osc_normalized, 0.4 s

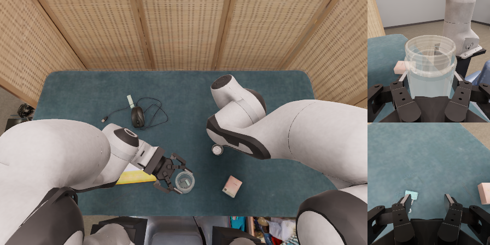R 431 -253 103, -27 -50 -82, -88 47 1, 54. L 242 -5 132, -38 -86 -35, -91 41 0, 64. Camera 173 -8 883, 37 3 -93, 10 -100 0

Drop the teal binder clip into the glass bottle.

[0.156, -0.194, -0.183, -0.124, 0.085, -0.238, -0.26, 0.000, 0.000, 0.000, 0.000, 0.000, 0.000, 0.43]
